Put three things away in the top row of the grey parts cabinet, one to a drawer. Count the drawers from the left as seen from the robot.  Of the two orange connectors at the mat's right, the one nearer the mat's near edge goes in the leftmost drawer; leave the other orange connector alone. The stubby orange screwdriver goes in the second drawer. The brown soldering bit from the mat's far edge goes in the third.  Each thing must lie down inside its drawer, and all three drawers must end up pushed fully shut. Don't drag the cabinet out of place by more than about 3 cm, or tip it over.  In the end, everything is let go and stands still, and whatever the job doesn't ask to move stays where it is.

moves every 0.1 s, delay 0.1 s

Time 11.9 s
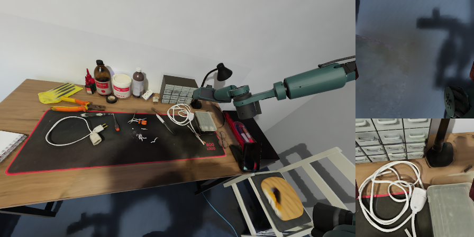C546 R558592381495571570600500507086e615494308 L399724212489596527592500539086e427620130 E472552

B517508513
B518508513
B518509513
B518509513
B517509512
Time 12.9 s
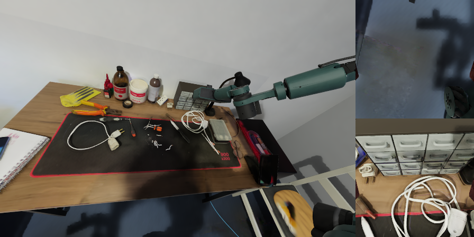C546 R558592382494571570600500509086e615494310 L401724210489596527591500541086e429620129 E472552

B518508512
B513506509
B508504505
hold
hold
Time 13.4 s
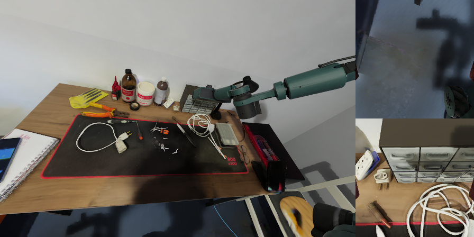C545 R559591383494571570600500509086e617493311 L403723211488596527591500541086e432619130 E472552

hold
hold
R499504503500500500494
R497508506500500501494
R496509507500500501491
R497509508500499500493
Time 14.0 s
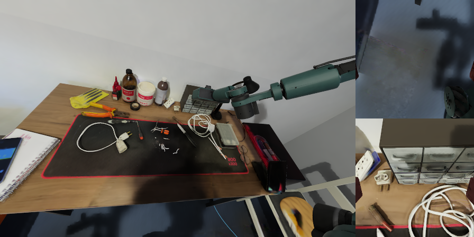C545 R559593384494571570600500509079e616495313 L403723211488596527591500541086e432619130 E472552

R497509508500499500491
R496510507500500500493
R496510507500500500491
R496509507500500500493
R496509507500500500491
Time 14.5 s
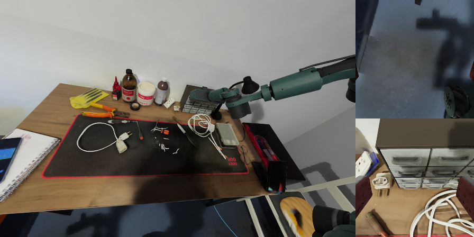C545 R557598389493571570600500509064e613499316 L403723211488596527591500541086e432619130 E472552

R496510507500499500493
R496510507500499500491
R497509507500500500493
R497508508500500500493
R497508509500499500494
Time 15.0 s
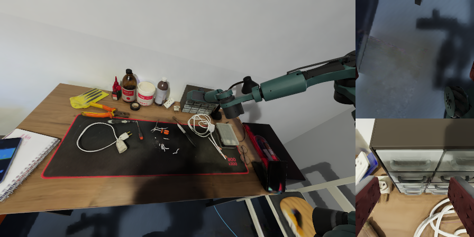C545 R555603393493571570599500510050e611503319 L403723211488596527591500541086e432619130 E472552

R498506510
R498505510
R499503506500500500473
R500500501500500500474
R500499500500500500485
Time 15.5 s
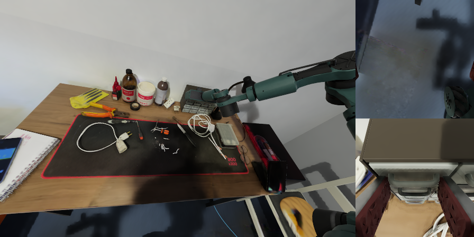C545 R554606397492571570599501511036e609505321 L403723211488596527591500541086e432619130 E472552

R500500500500500500485
R500500500500500500485
R501500495
R502500489
R502500487
R502500488
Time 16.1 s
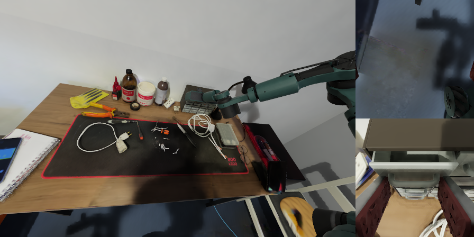C545 R555606394492571570599501511036e610505320 L403723211488596527591500541086e432619130 E472552

R502499488
R502499487
R502500488
R502500488
R502499487
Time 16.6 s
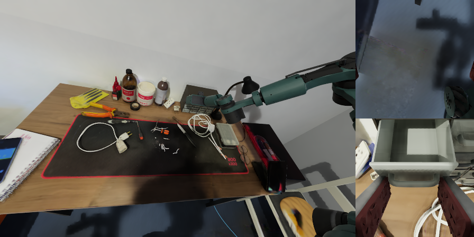C545 R555606387492571570599501511036e612504319 L403723211488596527591500541086e432619130 E472552

R502499488
R502500488
R502500488500501500490
R501499494500501500514
R500499499500501500509
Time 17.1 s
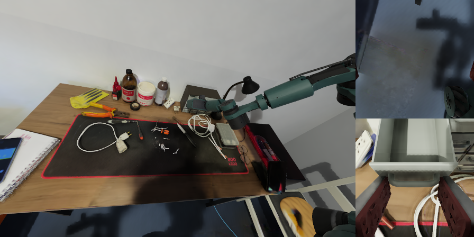C545 R556606381492571570599501511039e613503319 L403723211488596527591500541086e432619130 E472552

hold
hold
hold
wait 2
R501495493
R502489487
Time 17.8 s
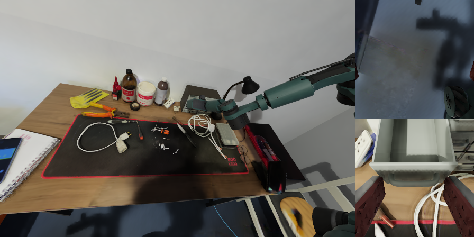C545 R556605380493571570600501510045e613502318 L403723211488596527591500541086e432619130 E472552

R509484482
R517481479
R515485484
R511489490
R505495495
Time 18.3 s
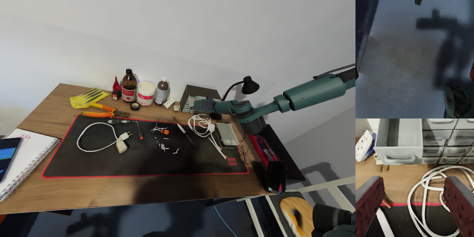C545 R562597371493571570600501509045e620496313 L403723211488596527591500541086e432619130 E472552

R502498499
R500500500
hold
hold
R501500500500498500500e503500499
R502499503501495499500e507498496
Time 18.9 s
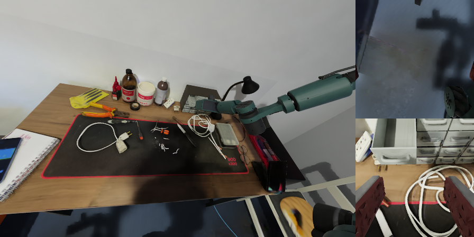C545 R563596371492570571600501510045e622495311 L403723211488596527591500541086e432619130 E472552

R504498505501492499500e511496493
R508498505501488498500e518495489
R512500503501485497500e523495486
R516503499500482495500e526495484
R520508492498479494500e529497481
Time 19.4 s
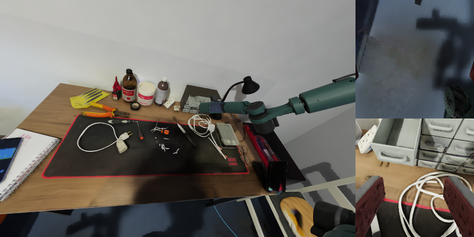C545 R567597372480570568595496531045e630493306 L403723211488596527591500541086e432619130 E472552

R526514484496478493500e532499479
R530520475495478492500e532501479
R534525465493477491500e532504478
R539530457491477490500e533507478
R540533452490479491500e530509480
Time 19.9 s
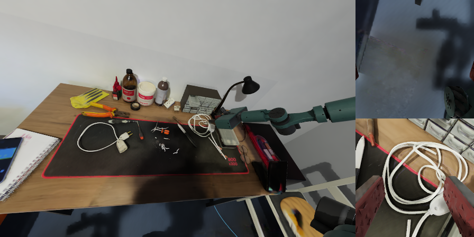C546 R582607359467580549572488568045e647494295 L403723211488596527591500541086e432619130 E472552

R539533449489480492500e527511481
R537531448488481493500e523511483
R534528449489483494500e522513485
R529523457491485494500e517511488
R521517467493490496500e512509492
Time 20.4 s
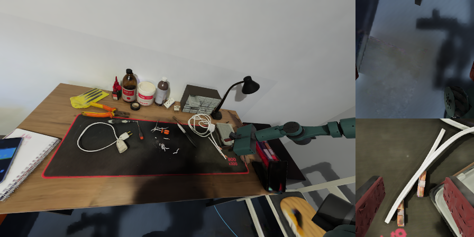C546 R602623332467592519542496590045e659499286 L403723211488596527591500541086e432619130 E472552

R512510480496494498500e507505495
R504504492498498499500e503502499
R501501497
R501501498
hold
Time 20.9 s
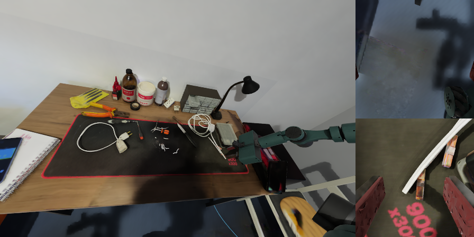C546 R607627325468594512536500593045e662500285 L403723211488596527591500541086e432619130 E472552

hold
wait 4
R504503499498501495491
R508506499496503490491
R506504499497502493500
R506503499497501494489
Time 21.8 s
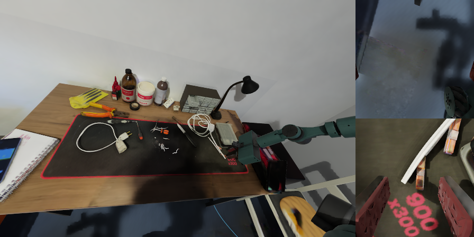C546 R609628325476597509538500593037e654497290 L403723211488596527591500541086e432619130 E472552

R507505499496502492489
R507505499497502492500
R506504500497501493490
R505505499497501493491
R504505499498502494500
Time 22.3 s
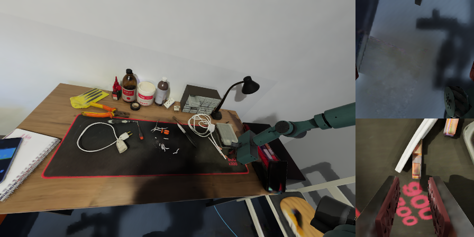C545 R612631324490599504541501591020e642492297 L403723211488596527591500541086e432619130 E472552

R504505500498502495500
R502504500499500497500
R501504500
R501504500
R501504500
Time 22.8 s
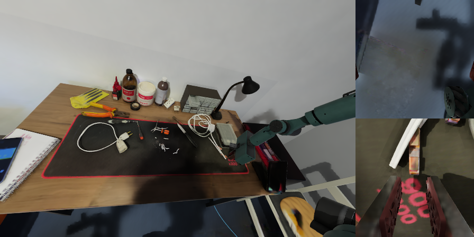C545 R614633324496600502542500591018e635492302 L403723211488596527591500541086e432619130 E472552

R501504500
R501503500
R501502500
R500502500
R500502500
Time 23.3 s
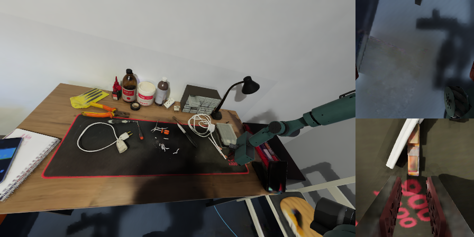C545 R614634324496600502543500590018e635493303 L403723211488596527591500541086e432619130 E472552

R500503500
R500503500
R500502500
R500502500
R500503500
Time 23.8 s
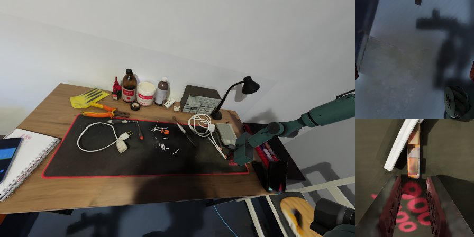C545 R614636324496600502543500590018e635494304 L403723211488596527591500541086e432619130 E472552

R500503500
R500502500
R500502500
hold
hold
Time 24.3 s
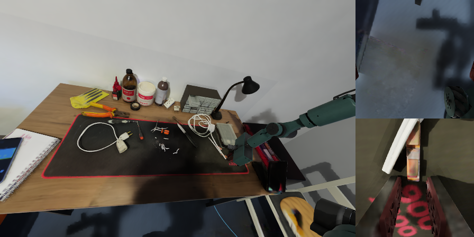C545 R614637324496600502543500590018e635495305 L403723211488596527591500541086e432619130 E472552

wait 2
R499500501500501501495
R497500503500501501495
R496499503500501500495
R496499503
R498500502500500500488
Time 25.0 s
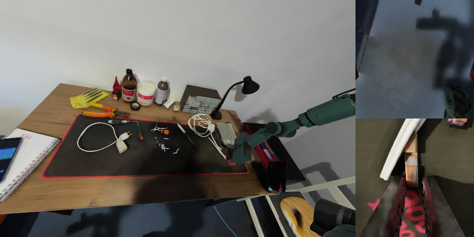C545 R613637325495600502543500590012e634495305 L403723211488596527591500541086e432619130 E472552

R499500501500500500489
R500500500500500500493
R500500500500500500493
R500500500500501500493
R505500500
R510500499
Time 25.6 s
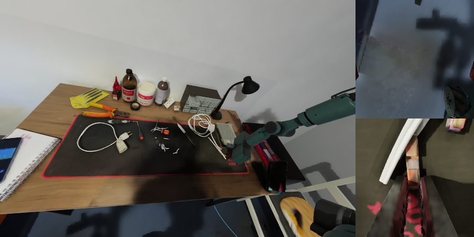C545 R612637326495600502543500590008e634495305 L403723211488596527591500541086e432619130 E472552

R508494499
R506487499
R504475500
R502465501
R501472502
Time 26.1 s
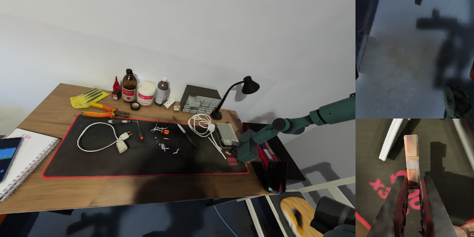C546 R616629326495600502544500590008e637491299 L403723211488596527591500541086e432619130 E472552

R500480502
R500491500
R500497500
hold
hold
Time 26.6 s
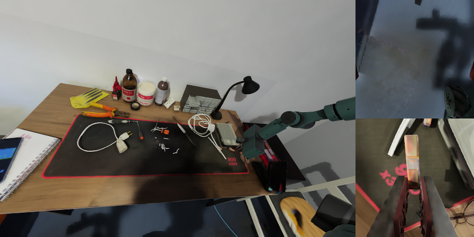C546 R616621326495600503544499590008e637485292 L403723211488596527591500541086e432619130 E472552

hold
R500499504500502500493e498500501
R499495514502506499493e491497503
R496490526504511498493e482493504
R493485538507516497493e473491505
R488480547510520497493e466490505
R480476553512522499493e460490505
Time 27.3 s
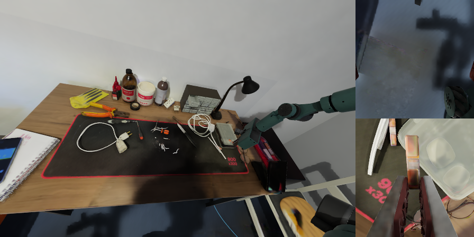C546 R614616339500599511562491578008e629483294 L403723211488596527591500541086e432619130 E472552

R470473556513523502493e455491505
R460471556514524504493e452493504
R450470555514523506493e449496502
R443472548513520508493e450499500
R437474542512518511493e452501498
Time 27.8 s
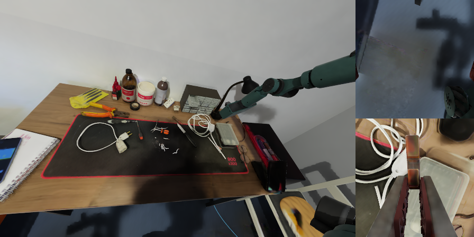C546 R594601369504594535590482539008e605479295 L403723211488596527591500541086e432619130 E472552

R436477532511515511493e456502496
R439481523509513511493e462503495
R446485516506510510493e468504495
R459490510504507508493e477504496
R476495505503504505493e487502498
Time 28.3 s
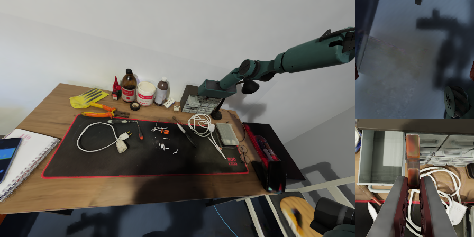C546 R563590383496587550599497512008e585480294 L403723211488596527591500541086e432619130 E472552

R491498501e495501499
hold
hold
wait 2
R499505502494500499493
R498510503488500499493
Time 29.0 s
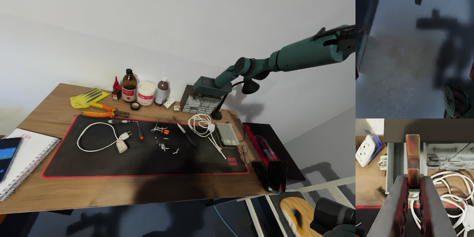C546 R558590384495586550599500510007e581481294 L403723211488596527591500541086e432619130 E472552

R497511504488500499493
R498513503487500498493
R497512503487500498493
R498512503486500499493
R498513502491500499493
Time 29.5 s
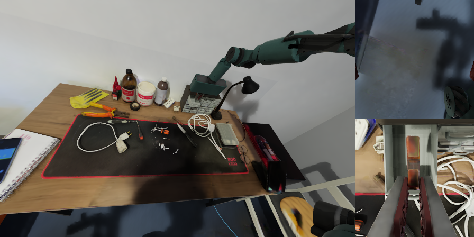C545 R556596385497596527599500510007e579490303 L403723211488596527591500541086e432619130 E472552

R498512504
R498512503499499500493
R498512503
R499511502
R500511503
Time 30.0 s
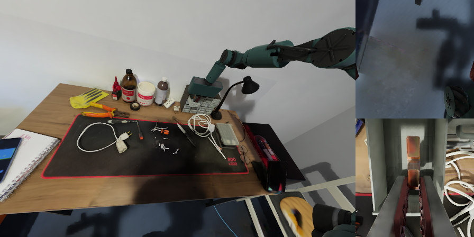C545 R557603387498598522599499510007e578497309 L403723211488596527591500541086e432619130 E472552

R499510504
R499510503
R500506502500500500514
R500501501500500500508
hold
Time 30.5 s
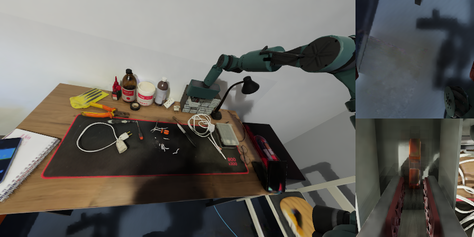C545 R556607389498598522599499510015e578500311 L403723211488596527591500541086e432619130 E472552

hold
hold
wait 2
R500490499
R500480499
R501479498504500500500
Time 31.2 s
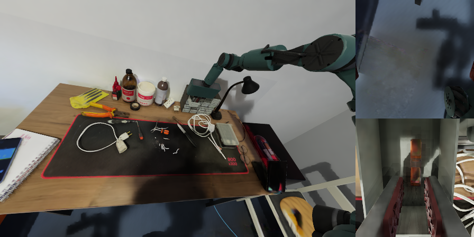C545 R556604388498598522599500510015e578499310 L403723211488596527591500541086e432619130 E472552

R501482496508500501500
R500486495512500502500
R500490493515500502500
R500491492517500502510
R500492492517500502510
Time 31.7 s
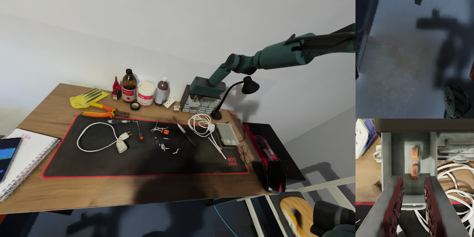C545 R557596386496591542600500510018e579488300 L403723211488596527591500541086e432619130 E472552

R500492491517500502513
R501493489516500502509
R501493491515500501510
R501494492514500501508
R500496496508499501500
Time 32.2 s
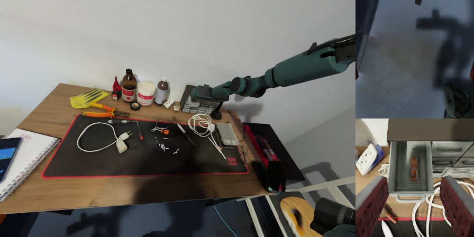C546 R557592382493573568600500510040e580481292 L403723211488596527591500541086e432619130 E472552

hold
hold
hold
hold
R499505499
R499510498
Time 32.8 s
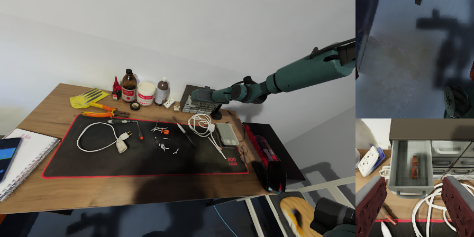C546 R557593381493571570599500511042e580480292 L403723211488596527591500541086e432619130 E472552

R500512497
R500512497
R500512496
R500513496
R500512497
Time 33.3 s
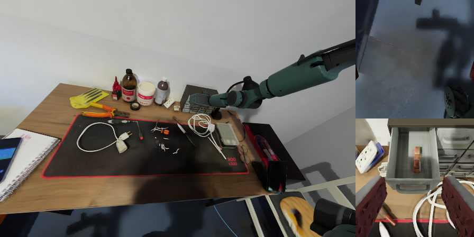C545 R557598380492570571599500511042e579483295 L403723211488596527591500541086e432619130 E472552

R500512497
R500512500
R499511503
R499506508
R499502512
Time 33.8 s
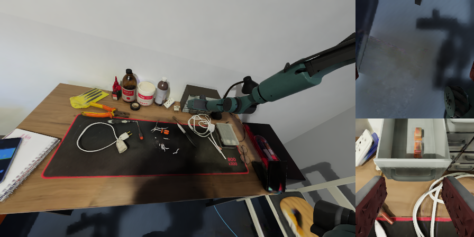C545 R557604380493571570599500511042e577487299 L403723211488596527591500541086e432619130 E472552

R499501512
R498501512
R499500512
R499500512
R499500512
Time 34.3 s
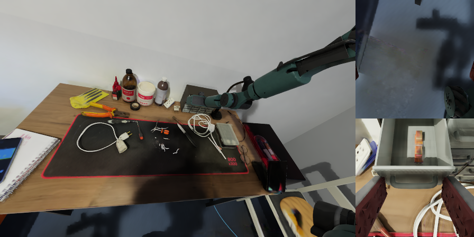C545 R556605386492571570599500511042e578489302 L403723211488596527591500541086e432619130 E472552

R499500512
R499500512
R498500512
R498500512
R499500511
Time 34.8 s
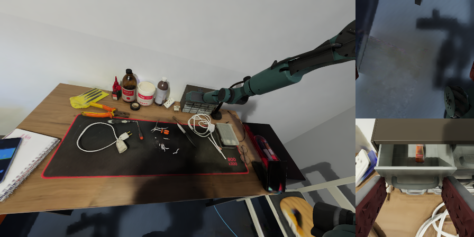C545 R555604393492571570599500511042e578492305 L403723211488596527591500541086e432619130 E472552

R499500511
R499501511
R506495502
R513490493
R520483487
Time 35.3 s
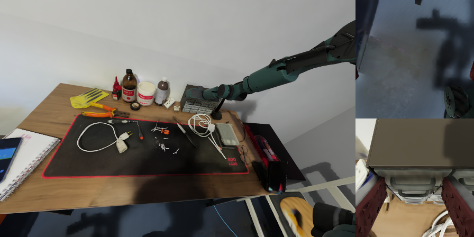C545 R556603396492571570599500511042e580492305 L403723211488596527591500541086e432619130 E472552

R526478483
R521482487
R515487492
R507493496
R502498499
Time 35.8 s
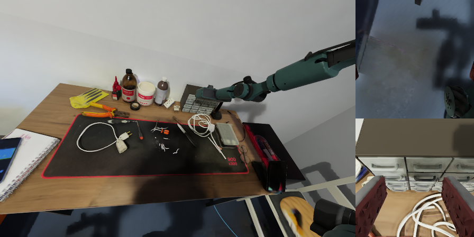C546 R565595390492571570599501511042e590484301 L403723211488596527591500541086e432619130 E472552

hold
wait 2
R501505502
R502509505
R502510506
R502510506
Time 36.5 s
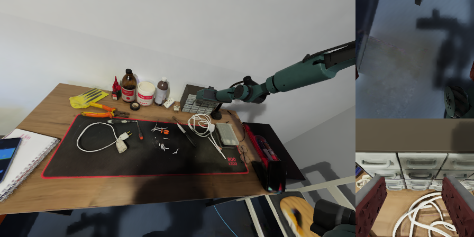C546 R567597391492571570599500511042e591485302 L403723211488596527591500541086e432619130 E472552

R503511505501500500500
R502510505
R502510506
R502510506
R502510506
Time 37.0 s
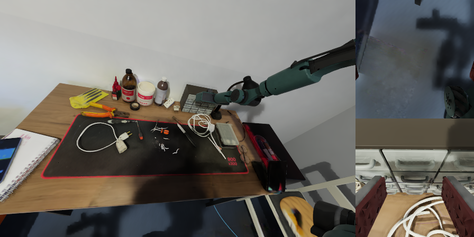C546 R568603394492570571599500511042e591490307 L403723211488596527591500541086e432619130 E472552

R501509507
R500506509
R500505509
R500503505500501500478
R500501501500501500478
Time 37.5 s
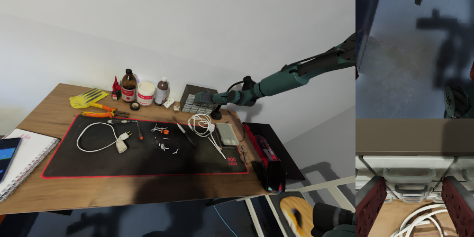C546 R568606398492570571599500511036e592494311 L403723211488596527591500541086e432619130 E472552

R500500500500500500490
hold
hold
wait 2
R500500495
R501500490
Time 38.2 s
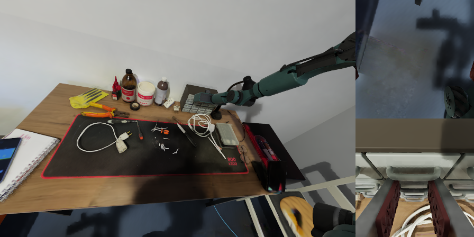C546 R568607398492570571599500510021e591494310 L403723211488596527591500541086e432619130 E472552

R501500488
R501499488
R502499488
R502500488
R501500488
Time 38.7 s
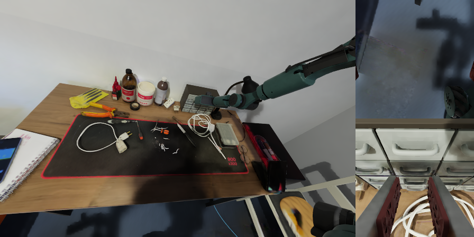C546 R568606392492570571599500511020e592491309 L403723211488596527591500541086e432619130 E472552

R501500488
R502500488
R502500488
R501500488
R501500487
